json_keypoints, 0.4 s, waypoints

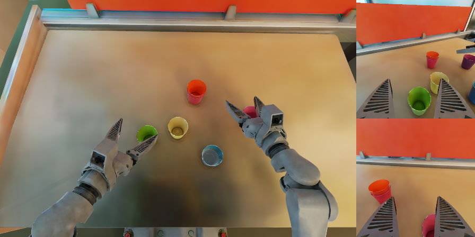R 673 -235 141, 85 17 -49, 18 -98 -2, 103. L 547 136 183, 79 -35 -50, -40 -92 0, 119. Base. Camera 352 23 803, 36 -3 -93, 0 -100 3
{"right": {"points": [570.5, -254.8, 199.8, 662.2, -174.4, 142.2, 683.9, -295.3, 139.2]}, "left": {"points": [451.8, 177.6, 243.2, 519.5, 72.3, 183.6, 574.9, 199.5, 183.3]}, "base": [0.0, 0.0, 0.000]}

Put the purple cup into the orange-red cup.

{"right": {"points": [524.9, -306.3, 186.1, 621.5, -233.3, 125.9, 634.6, -357.1, 125.7]}, "left": {"points": [451.9, 177.7, 243.1, 519.5, 72.5, 183.5, 574.9, 199.7, 183.2]}, "base": [0.0, 0.0, -0.003]}
